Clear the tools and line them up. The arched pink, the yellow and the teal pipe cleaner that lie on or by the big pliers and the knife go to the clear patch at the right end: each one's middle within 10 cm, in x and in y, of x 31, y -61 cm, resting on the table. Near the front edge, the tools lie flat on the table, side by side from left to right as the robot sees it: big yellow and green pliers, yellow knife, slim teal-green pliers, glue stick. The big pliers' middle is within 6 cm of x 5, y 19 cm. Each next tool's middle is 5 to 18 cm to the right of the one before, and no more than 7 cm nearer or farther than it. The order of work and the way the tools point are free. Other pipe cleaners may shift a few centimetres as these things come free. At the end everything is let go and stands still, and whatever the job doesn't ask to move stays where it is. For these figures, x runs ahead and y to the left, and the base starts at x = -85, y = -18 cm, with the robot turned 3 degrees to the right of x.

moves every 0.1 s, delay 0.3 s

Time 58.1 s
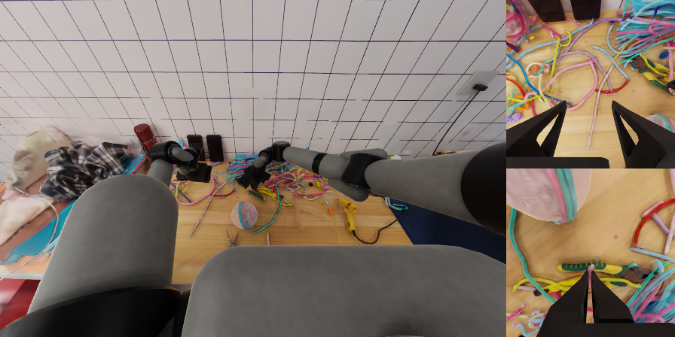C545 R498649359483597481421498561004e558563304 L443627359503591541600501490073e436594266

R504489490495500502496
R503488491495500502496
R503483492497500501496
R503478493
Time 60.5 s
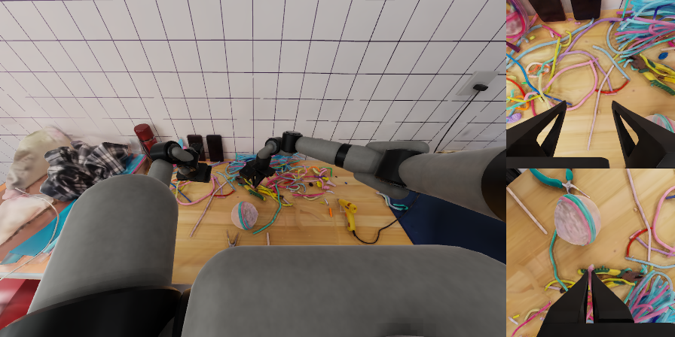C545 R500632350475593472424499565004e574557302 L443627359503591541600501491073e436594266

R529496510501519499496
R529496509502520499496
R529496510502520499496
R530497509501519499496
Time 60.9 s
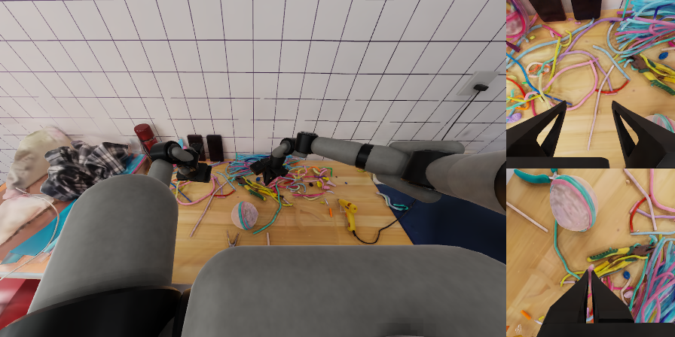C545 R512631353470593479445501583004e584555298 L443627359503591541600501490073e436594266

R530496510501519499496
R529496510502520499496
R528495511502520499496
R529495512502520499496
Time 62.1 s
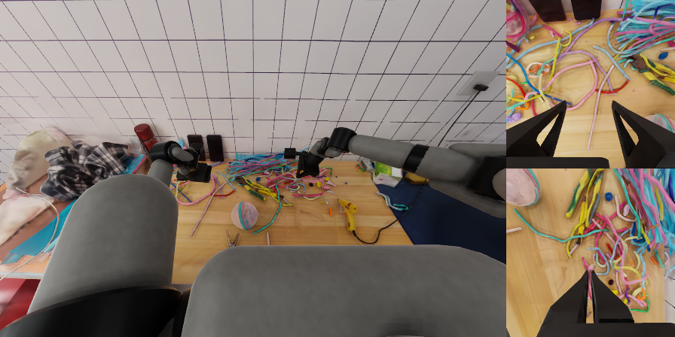C545 R546629361469595507523501597004e601549287 L443627359503591541600501490073e436594266

R530500508501520500496
R531501508501519500496
R531502508500519499496
R531503508500520499496
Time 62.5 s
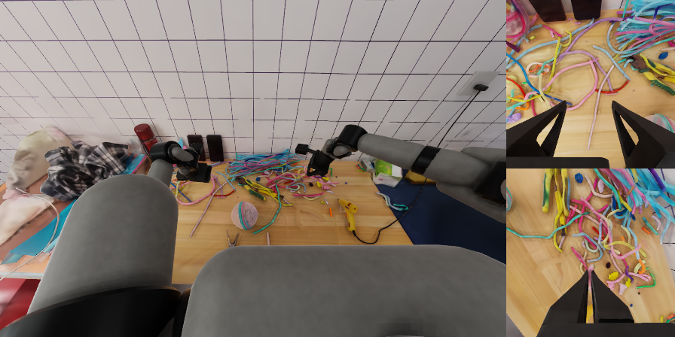C545 R558629364473595515549501587004e603551284 L443627359503591541600501490073e436594266

R532503508500521499496e502516495
R531504506500520500496
R530506505500519500496
R528506505500519500496
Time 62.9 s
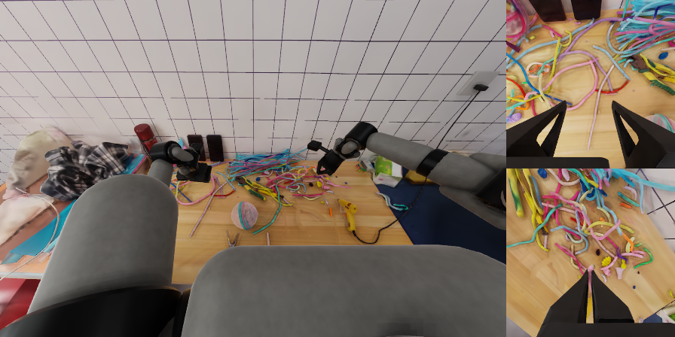C545 R570629367478595521571500571004e605554282 L443627359503591541600501490073e436594266

R530505506500520499496
R530504507500520499496
R529505506499520500496
R529505505499520500496
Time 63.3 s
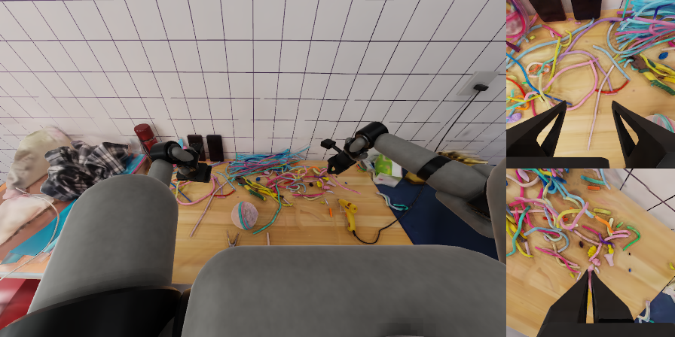C545 R582630369485595526587500549004e605560281 L443627359503591541600501490073e436594266

R529505506500520500496
R527506505500520500496
R526508504499520500496e489509507
R522511504499519500496e486508509
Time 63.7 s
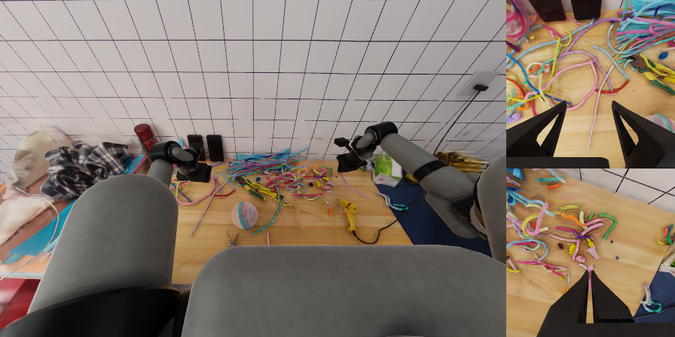C545 R595631372493596529597500523004e602566282 L443627359503591541600501490073e436594266

R521511506500519500496
R517514508501513500496
R512522506499506500496
R507514505
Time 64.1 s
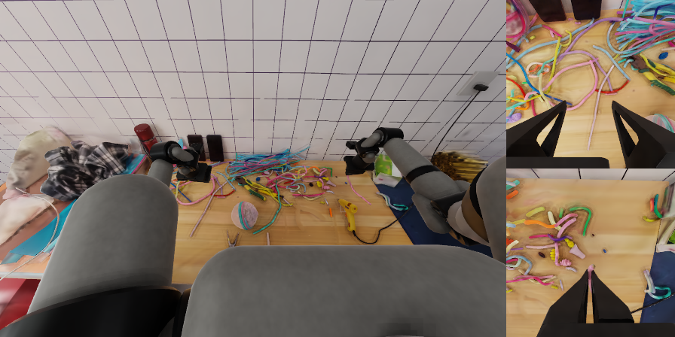C545 R605636372501596527600501495004e597570284 L443627359503591541600501490073e436594266

R503508507501502500496
R502508508
R503513504500502499496
R502511502
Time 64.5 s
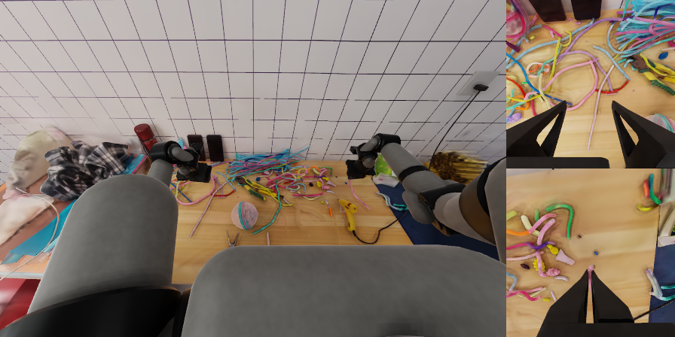C545 R610643373503597525599501486004e593570288 L443627359503591541600501490073e436594266

R500507504500501500496
R500503506
R501504505
R500505504501501499496
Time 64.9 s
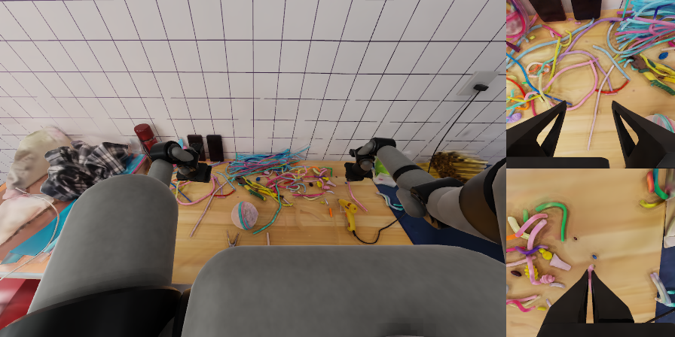C545 R611649373503597524599501483004e591569291 L443627359503591541600501490073e436594266

R500506504
R500506503
R500503502500501501520
R500500503500501501520
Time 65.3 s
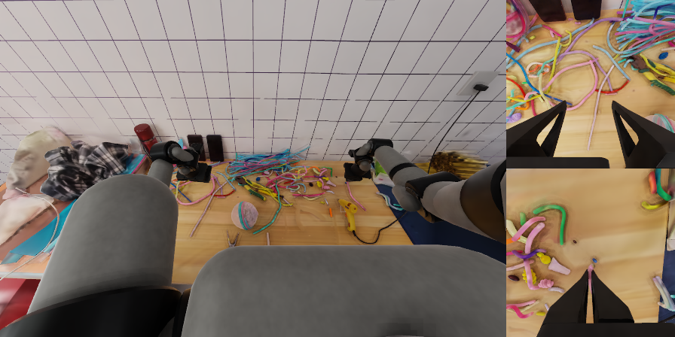C545 R611651374504597524598500483004e588567294 L443627359503591541600501490073e436594266

R500498504501500500517
R499495506e501502498
R501496504
R502499500
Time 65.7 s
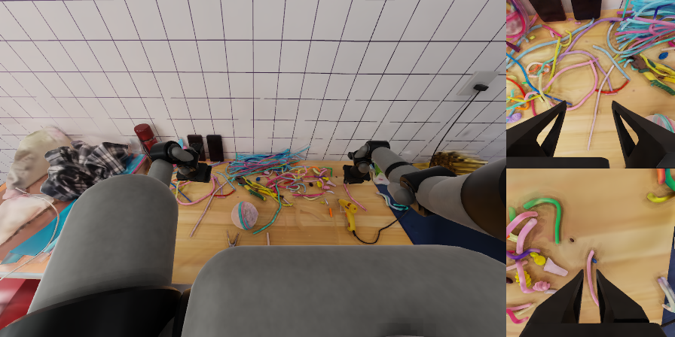C545 R611653373504597522598500482022e586566296 L443627359503591541600501490073e436594266

R503502497
hold
R501498501
R501498501
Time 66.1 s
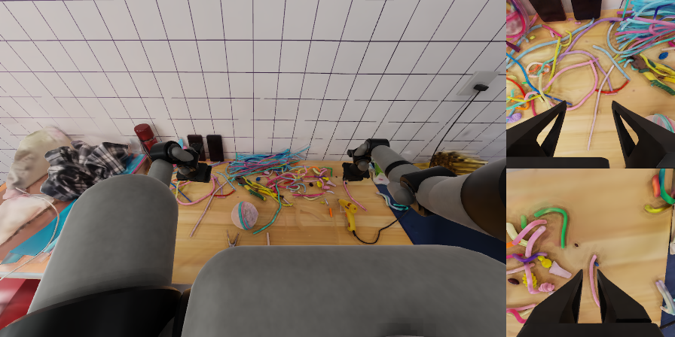C545 R611651375504597524599500483023e586566296 L443627359503591541600501490073e436594266

hold
R499498501
hold
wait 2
R498486498504499499500
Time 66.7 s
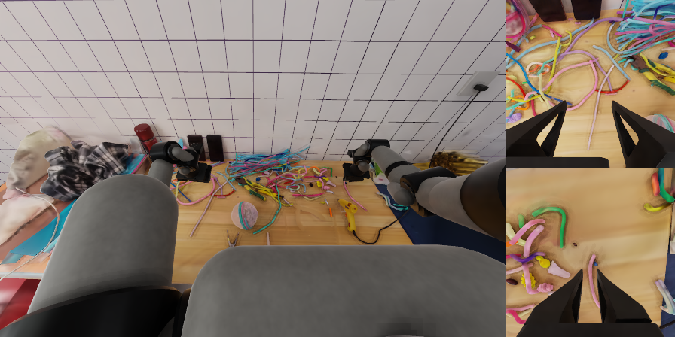C545 R611651375504597525598500483023e587566295 L443627359503591541600501490073e436594266

R495472496509498499500
R492466487512495497500
R490472478512494497500
R487486479506487499500e517519462
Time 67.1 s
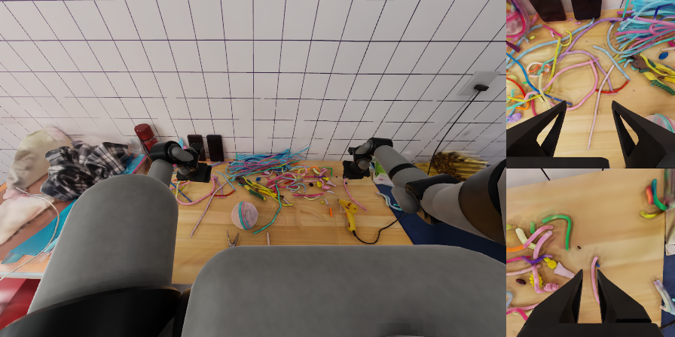C545 R609646377503595531599502483023e590570290 L443627359503591541600501490074e436594266

R488496484501482500500e516499479
R489498489500480500500
R486496491501479499500
R485497492501479499500
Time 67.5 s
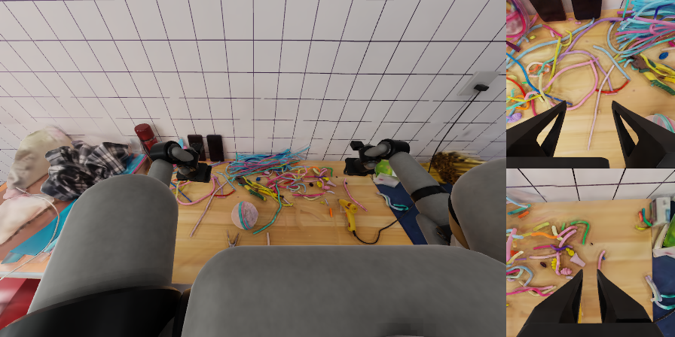C545 R604635372500590544600502497023e601578273 L443627359503591541600501491074e436594266

R485497492501480500500
R484497492501480500500
R483496493502479500500
R482497492501479500500
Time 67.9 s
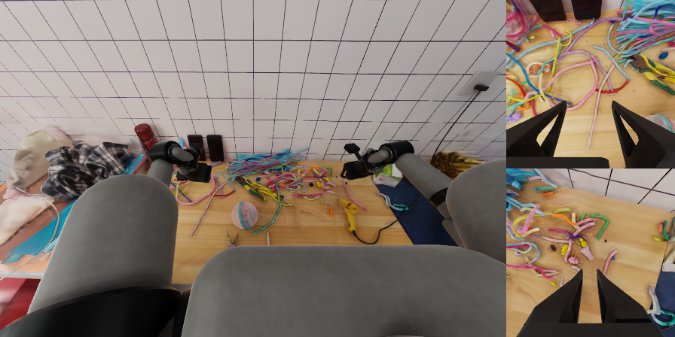C545 R598635368487589543597502525023e608572269 L443627359503591541600501490074e436594266

R482498491501480500500
R481498492501480500500
R481498491501479501500
R481498491501479501500
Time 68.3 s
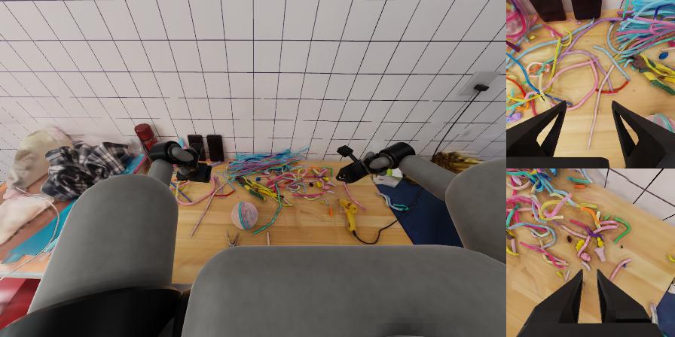C545 R591635365475589539586502551023e612565267 L443627359503591541600501490074e436594266

R482499491501479500500
R481499491501479500500
R480500491501479501500
R480499491501479501500
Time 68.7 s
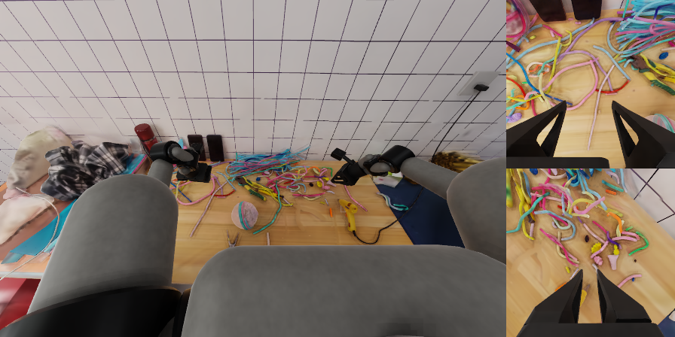C545 R584635362464588532569502573023e614560266 L443627359503591541600501490074e436594266

R480500490501479501500
R481502489501480500500
R480503489501480499500
R476503488501480498500
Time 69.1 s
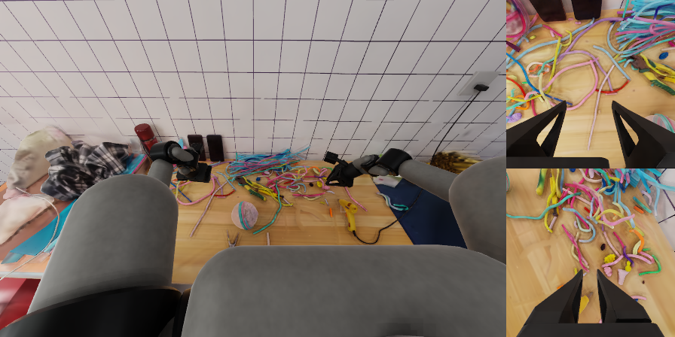C545 R576635358455586522545500589023e614559266 L443627359503591541600501490074e436594266

R473502488501480497500
R472503487501479496500
R470502487502478497500
R471502488502479497500
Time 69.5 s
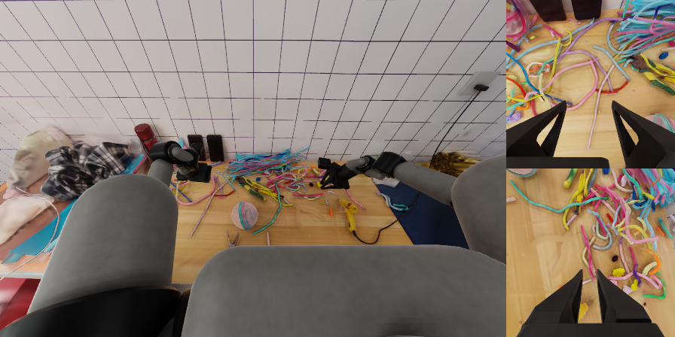C545 R569637354453587511519498598023e614560267 L443627359503591541600501490074e436594266

R472503487501480496500
R472503487501479496500
R471503488502479497500
R473503488502479497500
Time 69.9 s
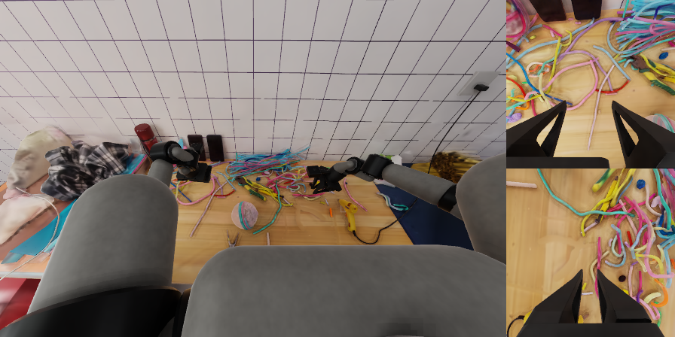C545 R559639349456590501492495600023e612561269 L443627359503591541600501490074e436594266

R473504487501479496500
R474504487501480496500
R473504488502480496500
R474504488502479496500
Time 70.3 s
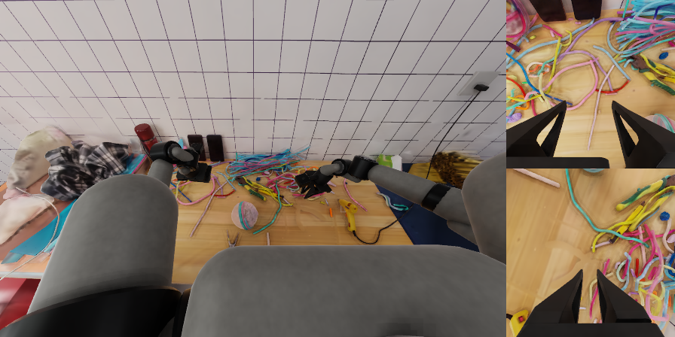C545 R549641344462592491463494593023e608564272 L443627359503591541600501490074e436594266

R474504488501479496500
R474503488501479496500
R475504488502480496500
R483502493501488497500
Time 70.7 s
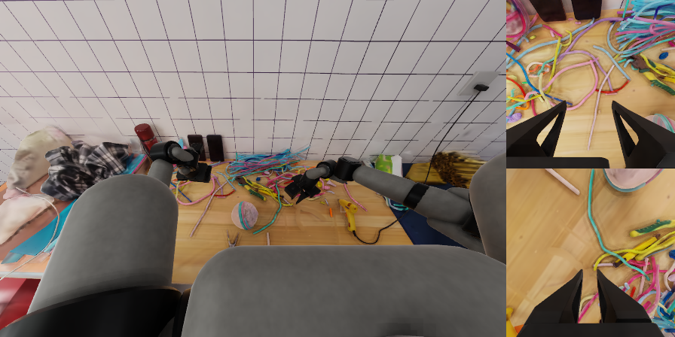C545 R539643339471594484439494579023e604567276 L443627359503591541600501490074e436594266

R487501494501489497500
R488502494501488497500
R486502492501488497500
R488501493500491498500
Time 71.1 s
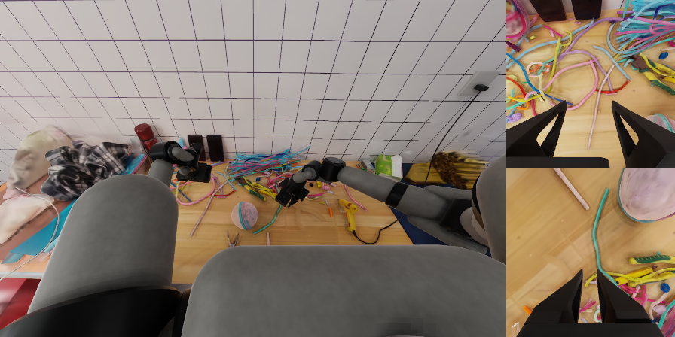C545 R530645336478596481423495564023e599570280 L443627359503591541600501490074e436594266

R493500496500492498500
R494501496501493498500e494493509
R493501495501493498500e495492509
R492500497501494499500
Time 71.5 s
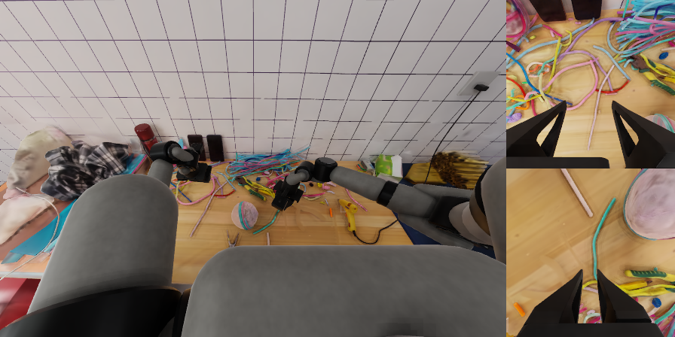C545 R526645334483596479416497554023e596570282 L443627359503591541600501490074e436594266

R493499500501494499500
R493501497501493498500
R496501496500495498500
R498500497e498493505
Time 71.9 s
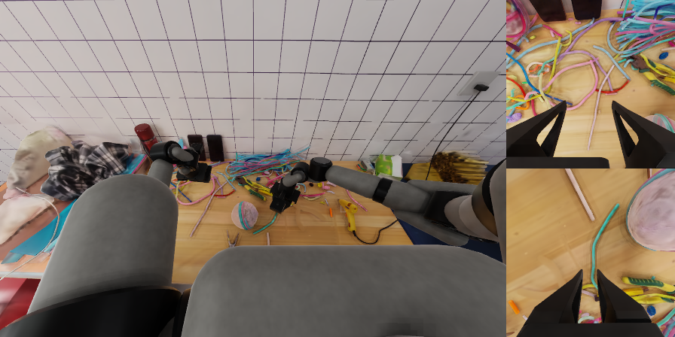C545 R524646332486597479412498547023e594569285 L443627359503591541600501490074e436594266

Re499492504
hold
R499498500
R499499499
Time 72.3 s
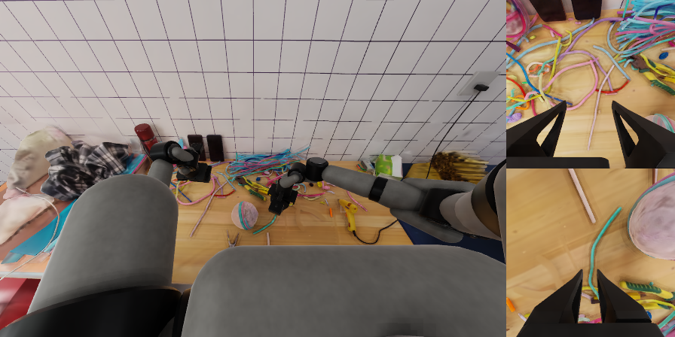C545 R523647332489597478410499543023e593569286 L443627359503591541600501490074e436594266

hold
hold
R499502500500501500500
R499505500
R499508500500502500500
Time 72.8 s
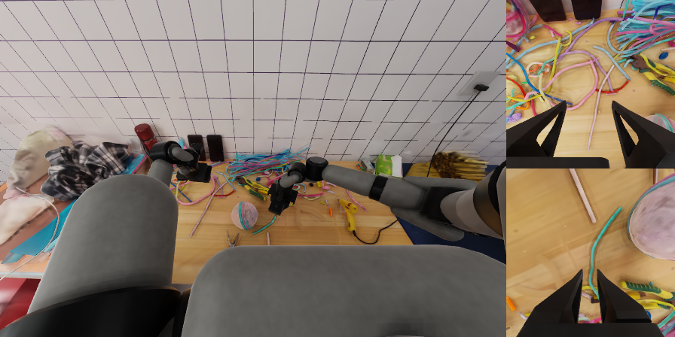C545 R523647332489597479409499542023e593568287 L443627359503591541600501490074e436594266

R499509500500503500500
R500510499500503499500
R500509499500503499500
R499509499500503500500
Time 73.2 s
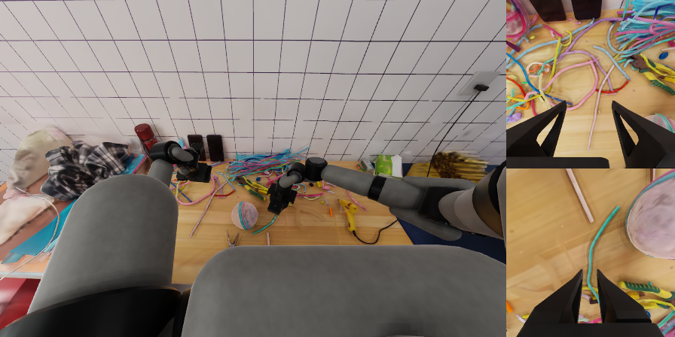C545 R522648332488597479410498544023e592568287 L443627359503591541600501490074e436594266

R500508499
R501509499e498499502
R501508500e497499502
R500507499
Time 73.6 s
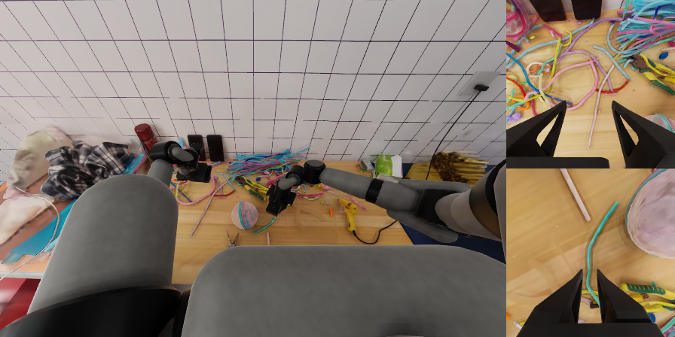C545 R521651332487597479412498547023e592570286 L443627359503591541600501490074e436594266

R500505502
R501507501
R502507501
R500507500
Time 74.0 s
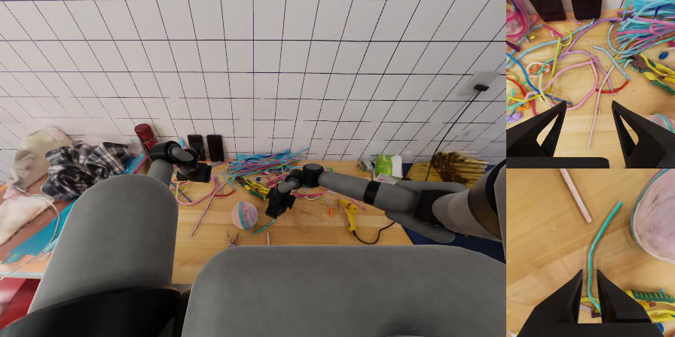C545 R521654332487597479412499547023e591571287 L443627359503591541600501490074e436594266

R500507500
R500507499
R501507500
R501507500
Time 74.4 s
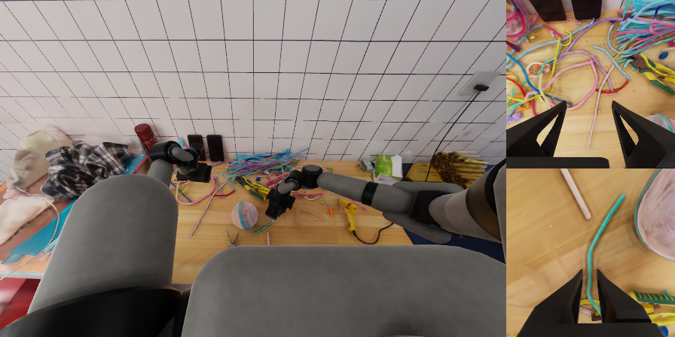C545 R521656332488597479412499548023e590571287 L443627359503591541600501490074e436594266

R501508500
R500500500
R500500500500500500500
R501500500
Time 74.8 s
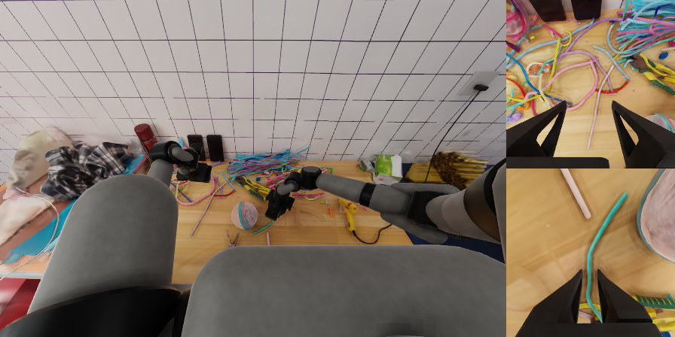C545 R521658332487597479412499547025e589572287 L443627359503591541600501490074e436594266

hold
R501500499500500500475
R501500499500500500475
R501500500500500500489
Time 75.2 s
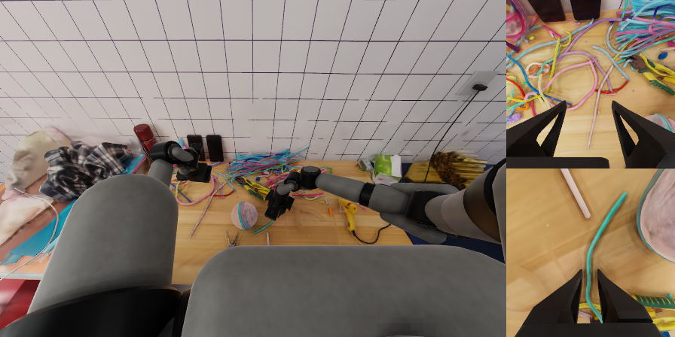C545 R521658332487597479412499547025e589572287 L443627359503591541600501490074e436594266

hold
hold
hold
R502491498
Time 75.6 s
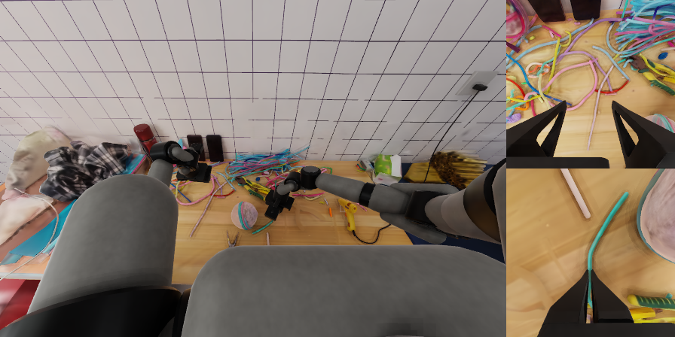C545 R521658332487597479412499547004e589572287 L443627359503591541600501490074e436594266

R503482497
R506471497
R508465498
R508464498
R508468496
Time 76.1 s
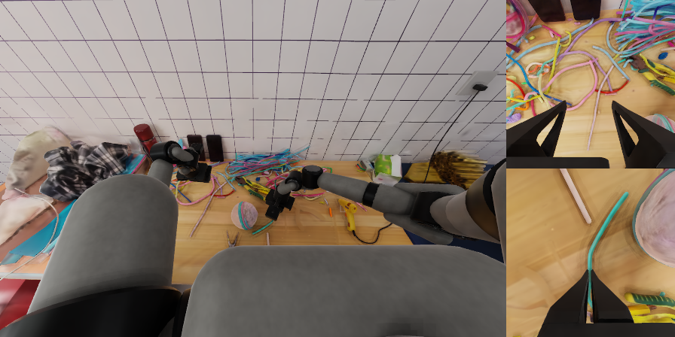C545 R521654331486597479411497546004e591571286 L443627359503591541600501490074e436594266

R507482497
R505493499
R503499499
R502499498
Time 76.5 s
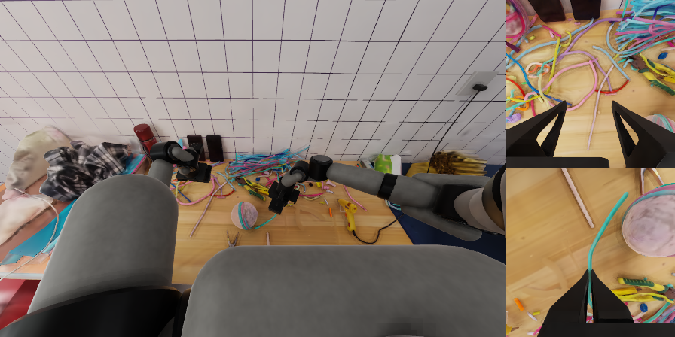C545 R522641330486597480411497546004e596564285 L443627359503591541600501490074e436594266

R502499498
R502500498
hold
hold
hold
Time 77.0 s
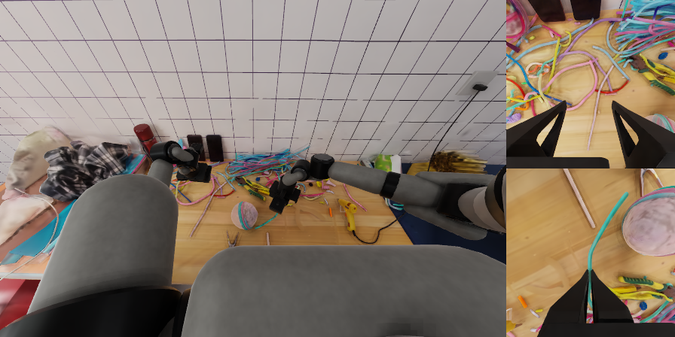C545 R523641329487597479411497546004e597563285 L443627359503591541600501490074e436594266

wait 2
R508496506500508500497
R517493512500516500497
R523491516500519500497
R522489520501520500497
R521489518501520500497
R521490517501520501497
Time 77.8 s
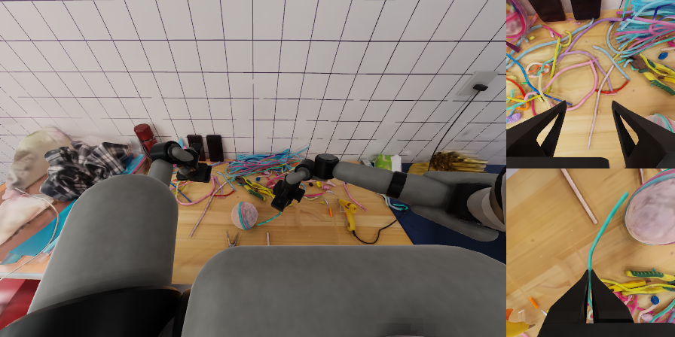C545 R528640331486597479418500558004e599561284 L443627359503591541600501490074e436594266

R522490519502520501497
R523490519502520500497
R521490517501520500497
R521490517501520500497
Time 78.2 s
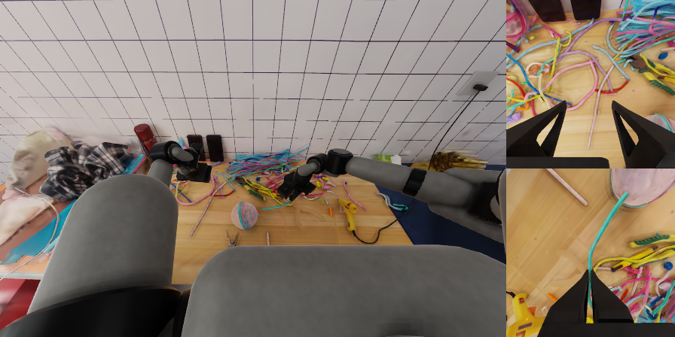C545 R537636338481597484438500578004e604558281 L443627359503591541600501490074e436594266

R522491518501520501497
R522492517501520501497
R524493516501520500497
R523494514501519500497
